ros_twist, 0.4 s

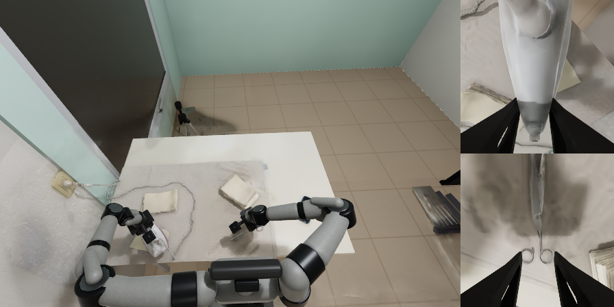R 274 -56 65, -2 0 -100, 88 47 -1, 38. L 251 433 139, -3 1 -100, -63 78 3, 33. Camera -100 25 1129, 62 0 -79, -3 -100 -3

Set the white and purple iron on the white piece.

right_twist: {linear: {x: 0.000, y: 0.000, z: 0.000}, angular: {x: 0.00, y: 0.00, z: 0.00}}
right_gripper: {position: 0.039}
left_twist: {linear: {x: -0.005, y: 0.062, z: -0.063}, angular: {x: 0.00, y: 0.01, z: 0.02}}
left_gripper: {position: 0.018}
